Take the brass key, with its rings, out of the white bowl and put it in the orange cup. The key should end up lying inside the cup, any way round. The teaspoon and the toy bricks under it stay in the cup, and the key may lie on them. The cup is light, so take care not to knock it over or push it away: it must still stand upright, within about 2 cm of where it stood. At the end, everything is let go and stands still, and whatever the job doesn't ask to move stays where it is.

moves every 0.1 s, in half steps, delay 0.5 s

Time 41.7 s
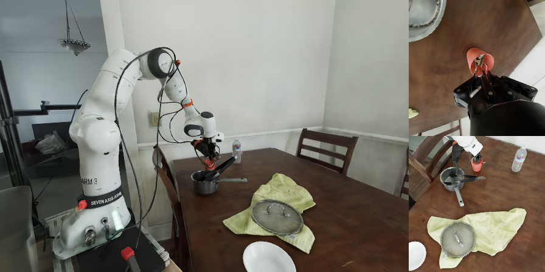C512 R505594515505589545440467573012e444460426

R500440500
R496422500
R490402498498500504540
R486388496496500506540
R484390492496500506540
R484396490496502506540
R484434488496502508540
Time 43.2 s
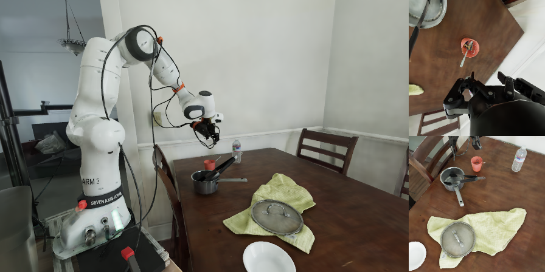C512 R506566515507588547438467571082e432448416

R502500504
R502500504
R504500504
R502500504
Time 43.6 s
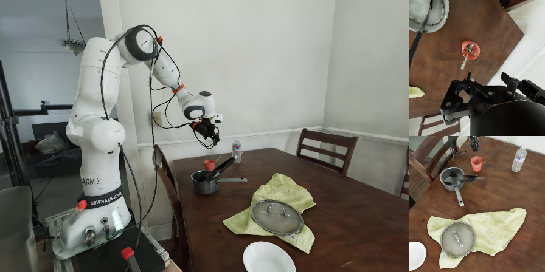C512 R505567514506589545439468572089e432448416

R502500504
hold
hold
hold
R502504500
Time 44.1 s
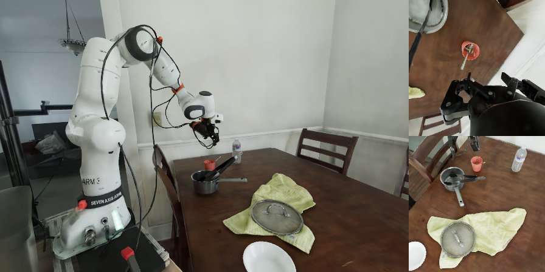C512 R505566515506589545439467573089e432448416

hold
hold
hold
hold
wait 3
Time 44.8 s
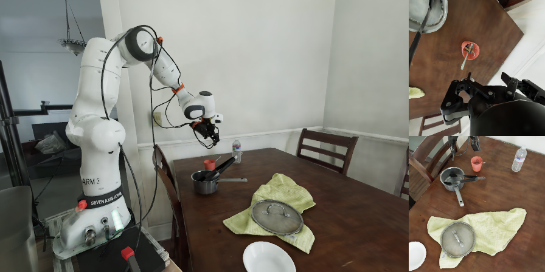C512 R505567515506589545439467573089e432448416

hold
hold
hold
hold
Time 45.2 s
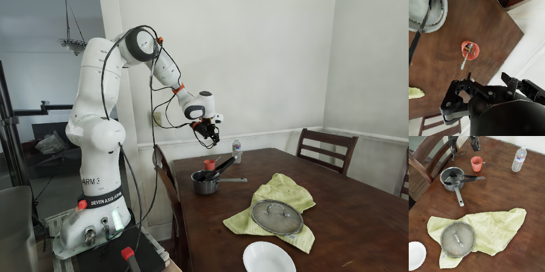C512 R505567515506589545439467573089e432448416

hold
hold
hold
hold
